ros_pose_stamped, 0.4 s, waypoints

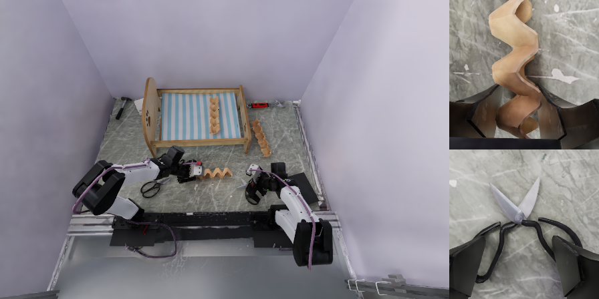R 161 -214 19, 31 62 -72, 89 -46 -2, 85. L 215 77 22, 14 -68 -72, -99 -3 -17, 43. Camera -193 -20 974, 51 -5 -86, 0 -100 6
right_pose: {position: {x: 0.1607, y: -0.2141, z: 0.0192}, orientation: {x: -0.795, y: -0.478, z: -0.315, w: 0.200}}
right_gripper: {position: 0.0854}
left_pose: {position: {x: 0.2152, y: 0.0768, z: 0.0224}, orientation: {x: 0.643, y: -0.666, z: 0.319, w: 0.202}}
left_gripper: {position: 0.0425}

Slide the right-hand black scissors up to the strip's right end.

right_pose: {position: {x: 0.1755, y: -0.1998, z: 0.0205}, orientation: {x: -0.805, y: -0.457, z: -0.324, w: 0.192}}
right_gripper: {position: 0.0857}
left_pose: {position: {x: 0.2154, y: 0.0766, z: 0.0224}, orientation: {x: 0.643, y: -0.666, z: 0.319, w: 0.201}}
left_gripper: {position: 0.0404}
